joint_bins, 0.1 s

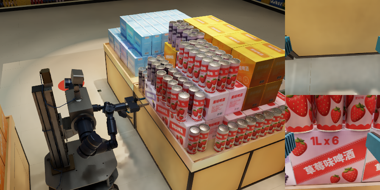R joints 136 -124 25 71 -54 -83 -116, 598 -17 33, 100 0 0, 0 -100 0, 77. L joints -78 -92 106 -102 21 44 -22, 582 406 -429, 76 -1 -65, 0 -100 1, 92. Torso joints 283. Base. Camera 4 -1582 1241, 28 78 -56, 94 -34 0

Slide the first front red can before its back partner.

128 128 128 128 128 128 128 209 128 128 128 128 128 128 128 254 128 130 131 128
